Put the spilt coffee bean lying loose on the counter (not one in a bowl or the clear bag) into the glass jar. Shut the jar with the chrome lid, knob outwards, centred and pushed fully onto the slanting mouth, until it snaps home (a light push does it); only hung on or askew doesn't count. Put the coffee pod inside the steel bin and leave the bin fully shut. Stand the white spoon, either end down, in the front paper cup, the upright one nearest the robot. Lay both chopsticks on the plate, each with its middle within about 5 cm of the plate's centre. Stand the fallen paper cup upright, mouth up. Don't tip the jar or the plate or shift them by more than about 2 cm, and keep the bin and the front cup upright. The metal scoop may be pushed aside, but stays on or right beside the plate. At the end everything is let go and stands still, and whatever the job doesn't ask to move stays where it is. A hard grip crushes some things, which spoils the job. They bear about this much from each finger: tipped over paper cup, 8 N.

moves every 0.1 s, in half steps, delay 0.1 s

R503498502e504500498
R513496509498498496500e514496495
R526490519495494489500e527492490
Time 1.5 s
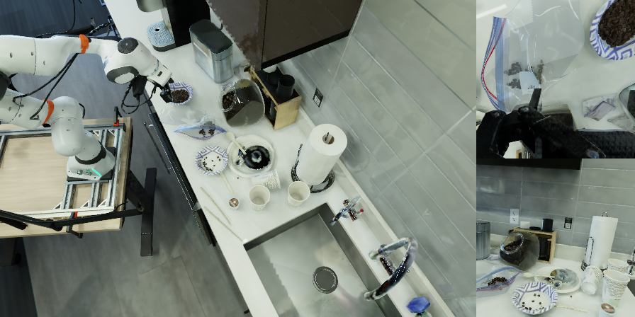C563 R434776476526595519486484598088e313680416

R543482536493490482500e545488486
R556478556493488475500e565484483
R565474577494484471500e581482485
R568474597495480469500e595482492
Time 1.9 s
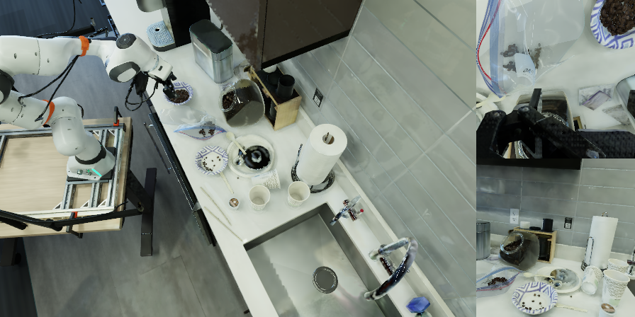C563 R439773480534592517480490597088e318679415

R566476617499474467500e603482501
R557480633502470467500e607486513
R543484645505466469500e604490524
R526492650506464472500e598492532
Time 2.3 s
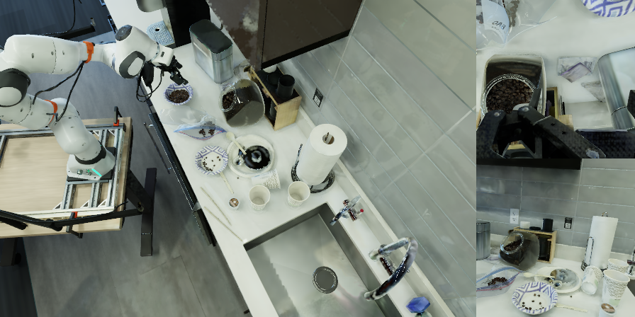C563 R446769496548585522465495594088e329677414

R512496647506464475500e591496539
R499502638505466479500e578500542
R490504619506468482500e565502543
R489506596505474486500e550502537
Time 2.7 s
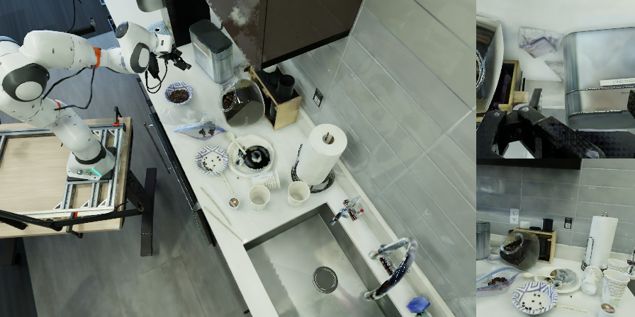C563 R446769515553578533450498586088e340676417

R493504567504482491500e536502529
R502500538504490495500e523502519
R507496520
R510494510
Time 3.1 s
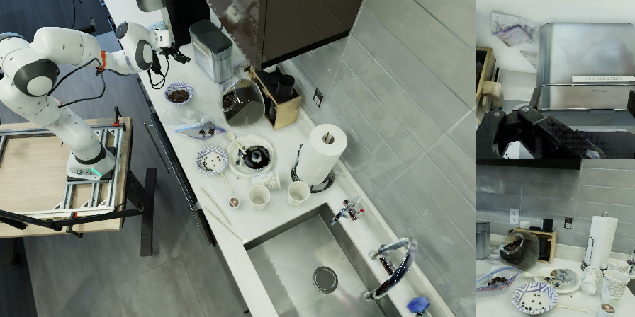C563 R443770526553575540440499580088e346676421

R508494506
R506494505
R505496504
R504498505
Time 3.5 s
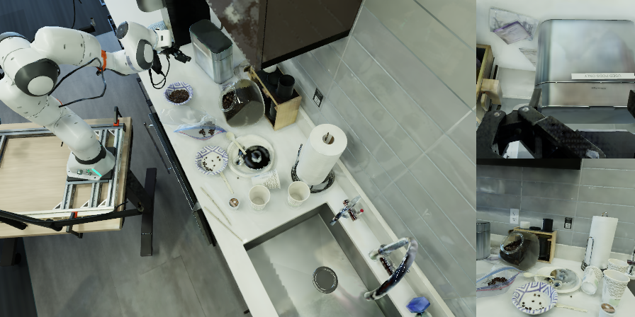C563 R444770527553574541439499580088e346676422

hold
hold
hold
hold
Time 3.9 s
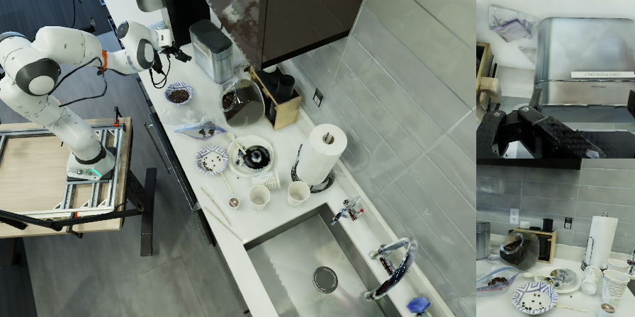C563 R444769527553574541439499579088e347676422

hold
hold
R509510519500500500460
R516522539500500500460
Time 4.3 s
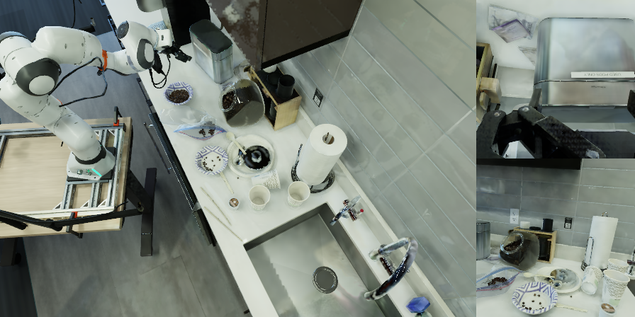C563 R444770528553574541439499579087e347676423

R524534562500500500460
R531542580499500502460
R537546589499500502460
R540548591500500500460
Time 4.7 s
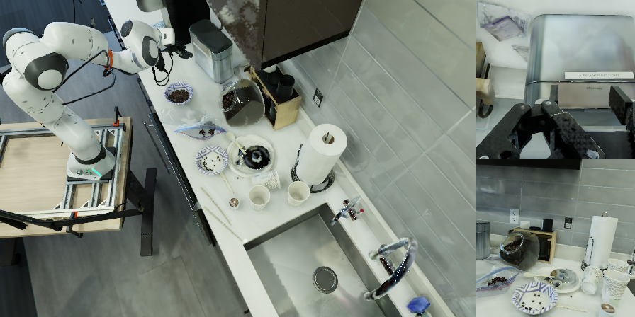C563 R447773534553574541439499579052e352678429

R543546591500498500460
R541544589500498500462
R539530575500500500472
R536518563500500500481
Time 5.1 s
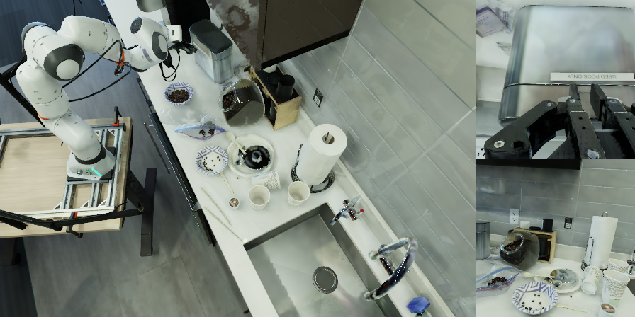C563 R451779544553575541439500579019e359681439

R531498545500500500491
R526486532
R520474517
R514468505
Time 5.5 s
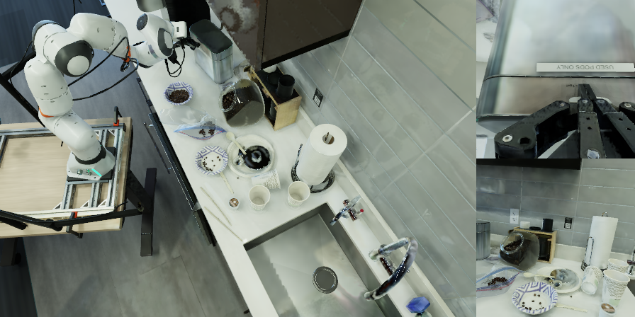C563 R455781553553574542438499579000e363684446

R508464499
R508456496
R514446498
R520440503
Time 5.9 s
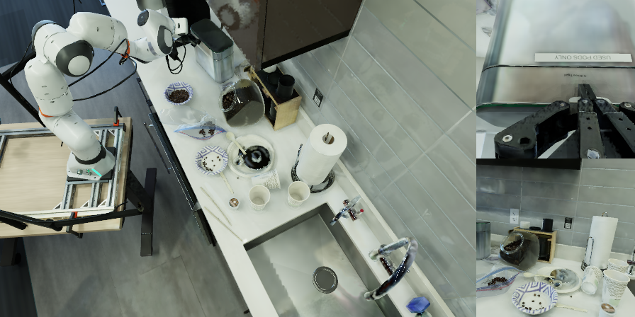C563 R457777555552574542438499579000e363684445

R527438507
R529440511
R534440518
R541436522
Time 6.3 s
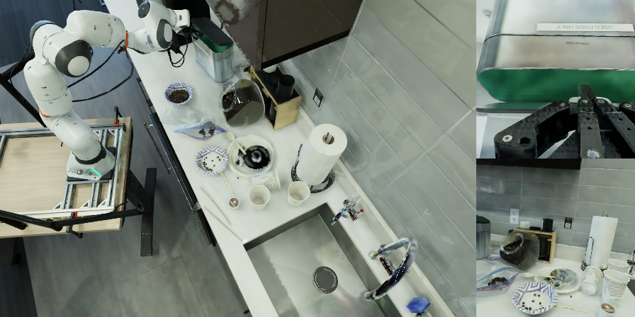C563 R460769557553573542439499579000e363684445

R549438531
R558444540
R566458548
R567472551
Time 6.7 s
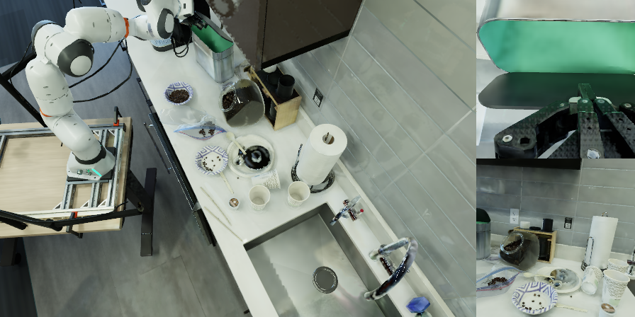C563 R467758561554573542439500579000e364685446

R553486543
R548496540
R541502535498498506500
R536502532498498506500
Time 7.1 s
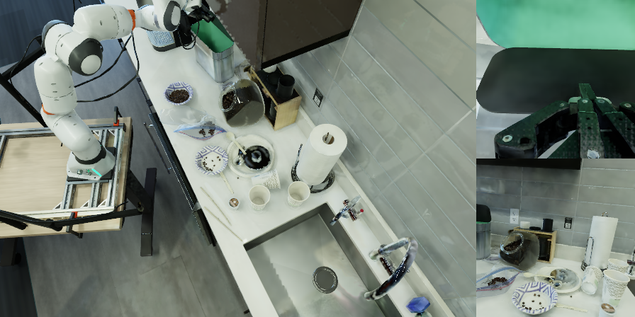C563 R475754567555573541440500580000e369688451

R530502524498498506500
R525504520498498506500
R520504517498498506500
R517506515498498506500
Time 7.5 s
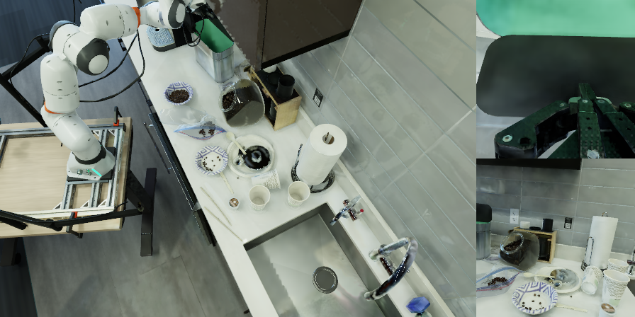C563 R480754571555573541440501580000e373692454

R515506513498496506500
R515506513498496506500
R515506513498496506500
R510506510499498509500
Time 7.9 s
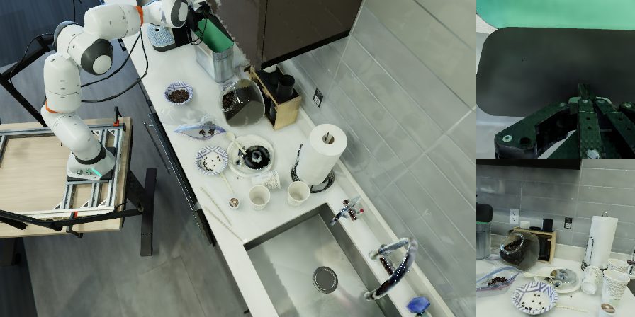C563 R482754573555572541440501580000e374694456

R505506506499498509500
R502506501499498509500
R498506499498496506500
R497506498498496506500
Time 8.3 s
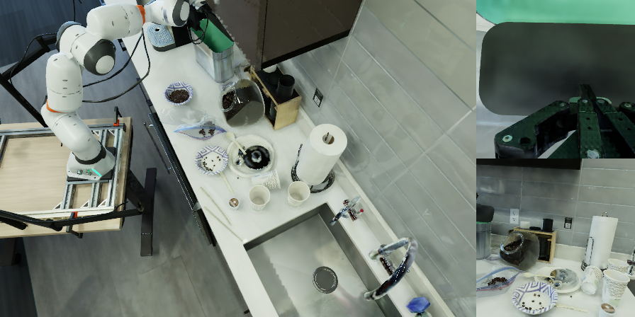C563 R484754574555572541440500580000e376695457

R495506496498496506500
R497504498498498506500
hold
hold
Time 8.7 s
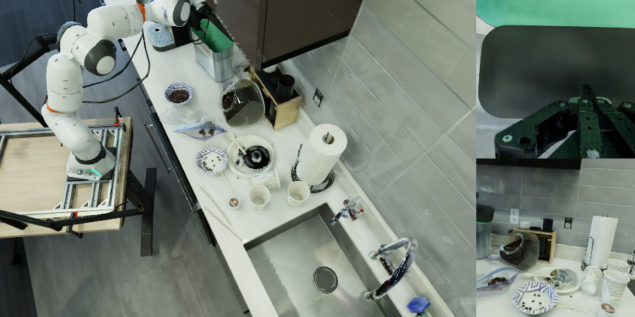C563 R484754574553574541439500579000e376695457

hold
hold
hold
hold
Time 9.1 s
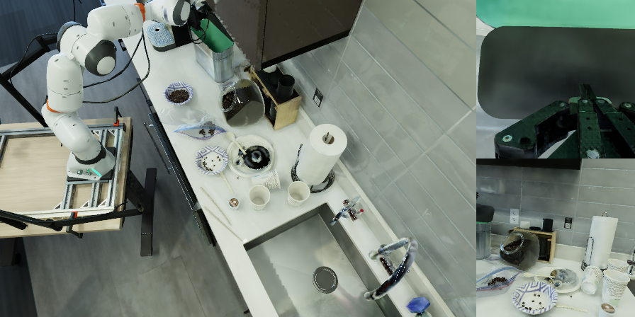C563 R483755574552574541439499579000e376695457

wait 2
R489500477
R479500455
R466500428
R454498407
R447498392
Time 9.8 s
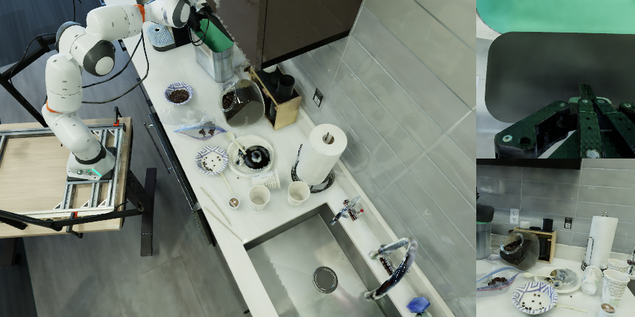C563 R483755571552575541439500579000e375693455

R445500386499500502500
R450508382499502504500
R457512382499504504500
R469518383499506504500
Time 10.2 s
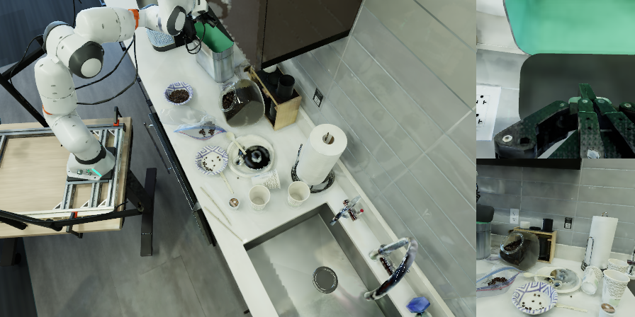C563 R480755559552576540440500580000e371688448

R478522385501506506500
R483524388500506507500
R487522389500506507500
R487520392499506504540
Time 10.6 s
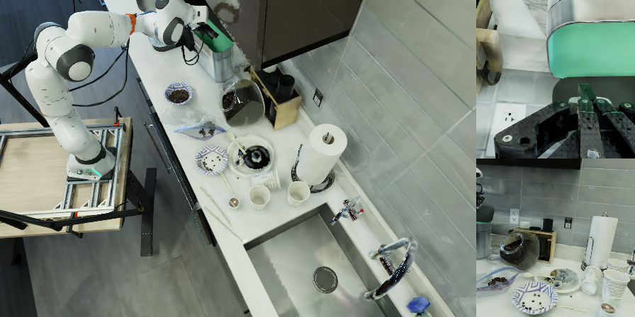C563 R480759543550579537443498582000e366683441

R487520392499508504540
R489520393499508504540
R489520393499508504540
R490518391499508504540
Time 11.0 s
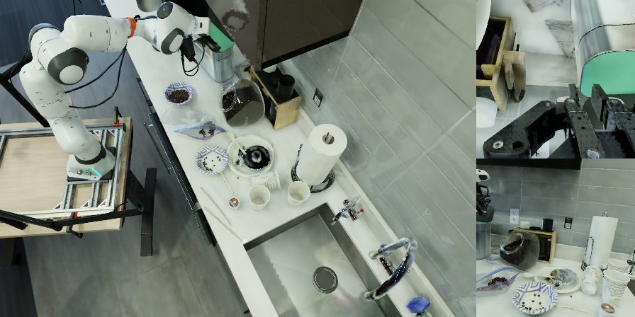C563 R481763529548581533446497584026e363681437

R493518391499508504538
R493518391499508504529
R493518391498508506520
R491520390498510506511
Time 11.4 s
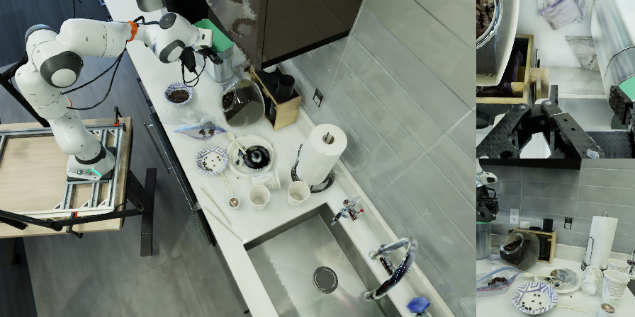C563 R482767515546583531449496586062e361680433

R490520391498510506500
R489520390497510508500
R487520392497508508500
R489520393497508508500
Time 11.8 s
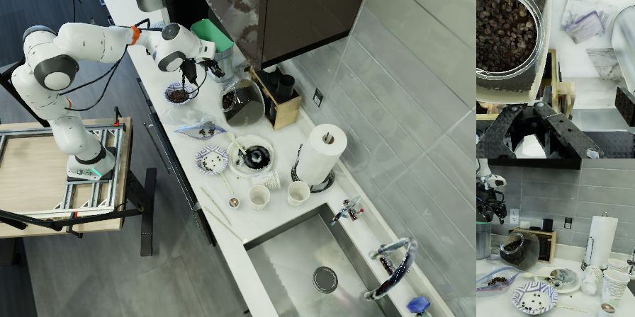C563 R484771501544585528453495588069e359679430

R489518393497508508500
R489520393497510508500
R489520393497510508500
R489520393497510508500
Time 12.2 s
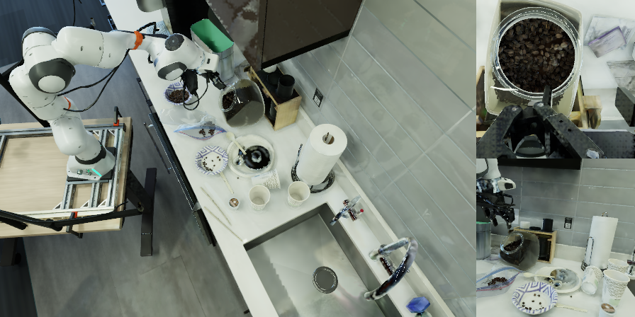C563 R485774489542587525456495590069e358679428

R491520394497508508500
R489518396499508509500
R491518397499508509500
R491518397499510509500
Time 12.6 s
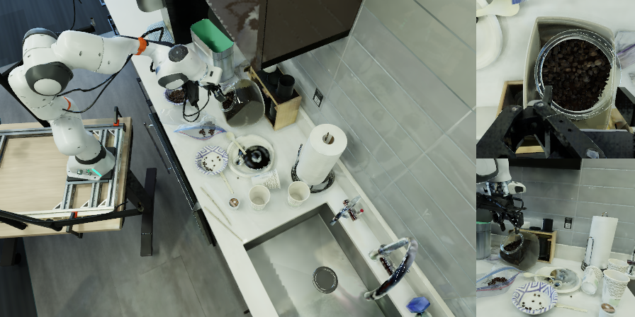C563 R487778473539590521461495592069e358679426

R491520397497510508500
R491520400498510506500
R491522400498510506500
R493522401499510509500
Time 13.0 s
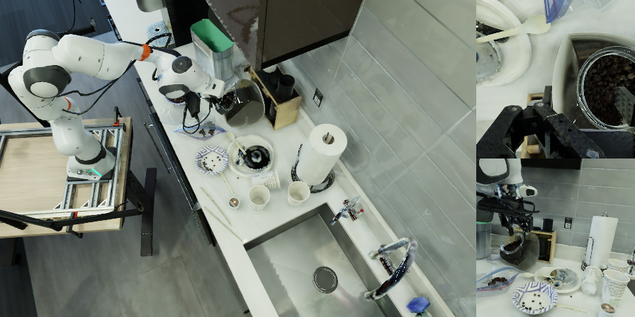C563 R488781459536591518465495594069e359679424

R494524399499508509500
R497526402497508508500
R502526402497510508500
R505528402497510508500
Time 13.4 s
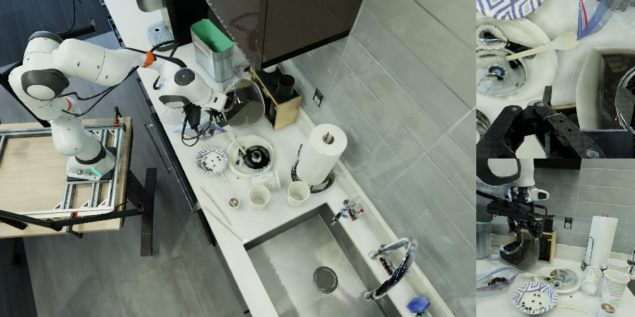C563 R488785445533593516469495595069e360679422

R506526403497510508500
R510526401497510508500
R512524402497510508500
R514524403499510509500
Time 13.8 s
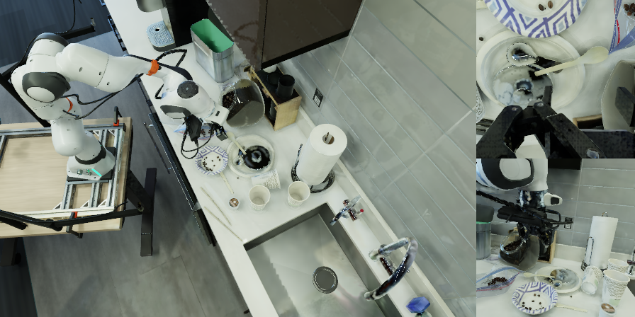C563 R489789431530595513473496596069e362680421

R514526403499510509500
R515526402497510508500
R515526402497510508500
R513526401496510509500
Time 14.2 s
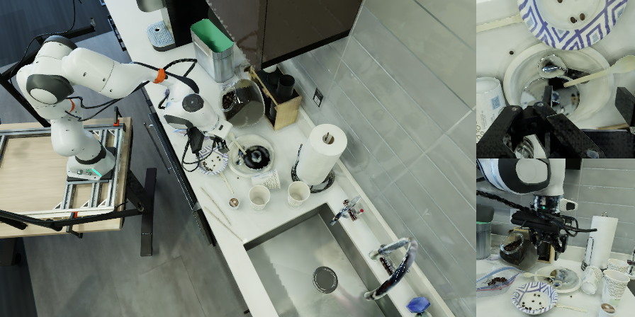C563 R491792418526596511477496597069e367681420

R513526401496510509500
R514524399496510509500
R516524400497510508500
R516526400497510508500
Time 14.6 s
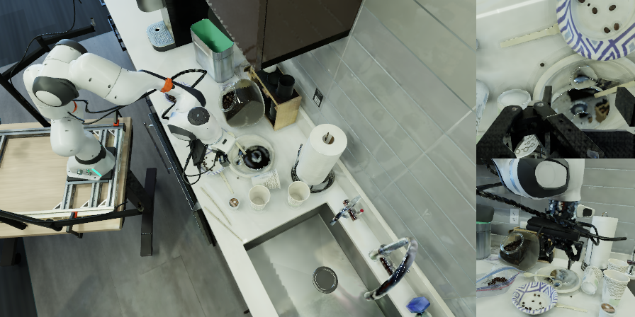C563 R492796404522597508481496598069e372683419

R516526400497510508500
R514526399496510509500
R514526399496510509500
R515526397496510509500
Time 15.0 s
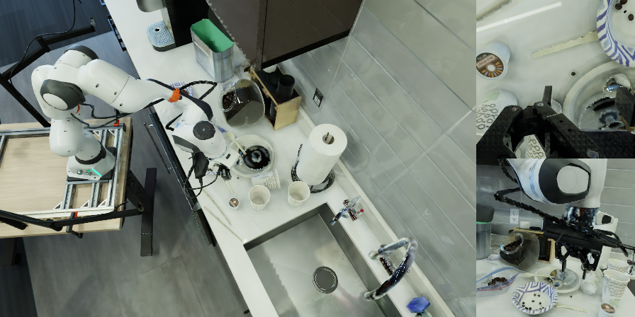C563 R493800391518598506485497599069e378686417

R516524400497510508500
R513518425496508505500
R512516429496508505500
R510514438496508505500
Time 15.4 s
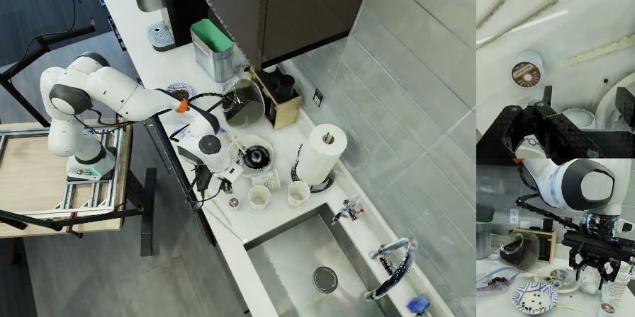C563 R495803379515599504488498599069e384690415

R509512440496508505500
R506508448498508503500
R505508452498506503500
R503506458498506503500
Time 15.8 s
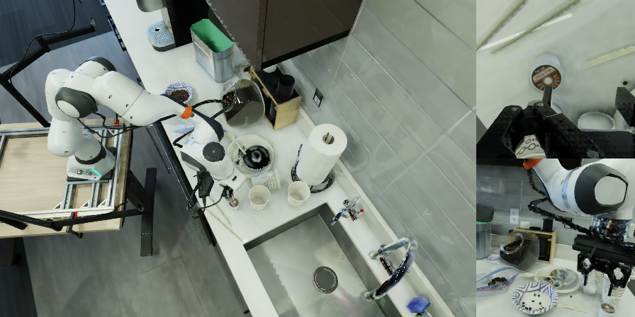C563 R496805372513599503491498600069e388693414

R504504461498506503500
R503504462
R502502464
R502502464
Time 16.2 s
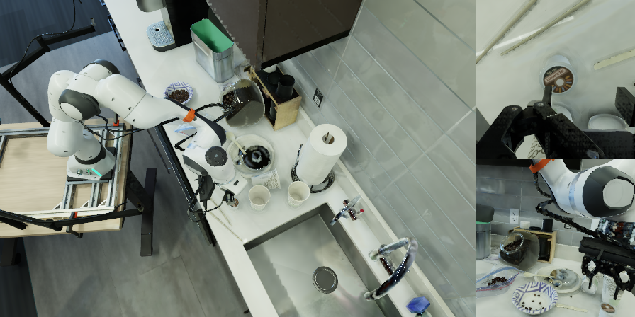C563 R497806369512599502492499600069e390694413

R500502466
R500502470499504502500
R499500474
R497498480
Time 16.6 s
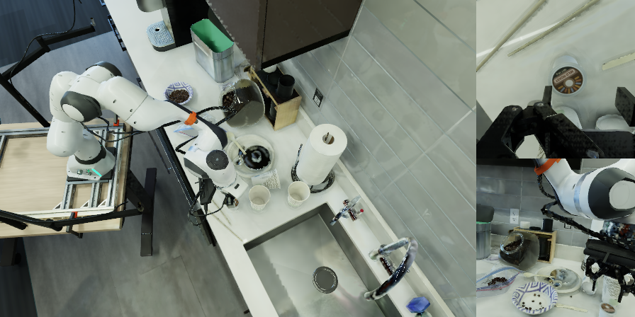C563 R497807366511599502492499600069e391696412

R497498483
R496498485
R496498485
R497498488
